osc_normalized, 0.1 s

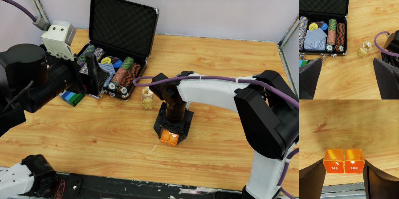R 198 -60 22, -2 -2 -100, -24 -97 2, 56. L 243 170 295, 90 -32 -30, -29 -95 14, 87. Camera -110 -17 719, 55 5 -84, 10 -99 0

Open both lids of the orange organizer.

[-0.013, 0.018, -0.005, 0.001, -0.001, -0.047, 0.09, -0.034, -0.043, -0.066, 0.012, 0.003, -0.020, -1.00]
